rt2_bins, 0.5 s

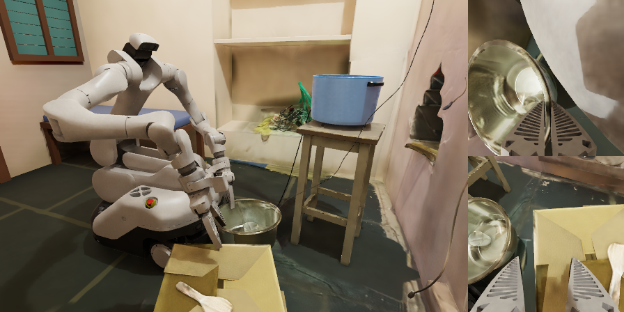R 513 -347 373, 38 9 -92, 27 -96 1, 102. L 417 8 256, 36 -29 -89, -68 58 -46, 11. Camera 790 -981 899, -32 88 -34, 94 34 0

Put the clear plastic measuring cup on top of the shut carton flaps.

0 126 178 124 128 124 160 35 128 128 128 128 128 128 255
